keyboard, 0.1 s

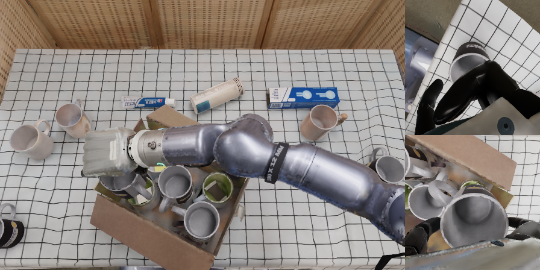R -160 563 145, 0 100 -9, -100 0 -2, 78, tips -4 81 133, -11 146 143, -22 76 95, -35 84 77, -53 81 72. L -539 739 42, 7 100 5, -51 -1 86, 90, tips -1 71 136, 9 150 139, 20 79 90, 36 82 80, 49 81 62. Camera 864, 1 93 37, 100 -1 0

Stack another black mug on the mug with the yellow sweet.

R> f1 s1 x45 L> z7
